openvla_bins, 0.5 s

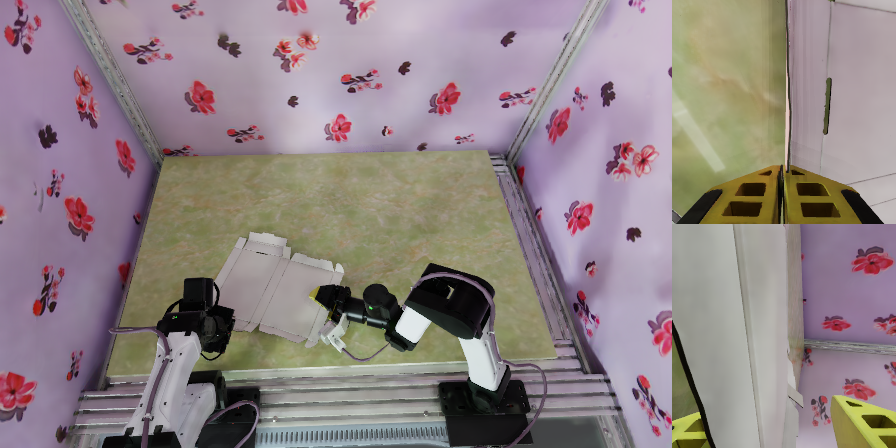R -52 190 980, -92 -15 36, -20 -60 -78, 43. L -265 255 950, 8 27 96, 24 -94 24, 1. Camera 986, 1 -55 -84

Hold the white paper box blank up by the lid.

128 129 129 128 129 128 115 128 128 128 128 128 128 0
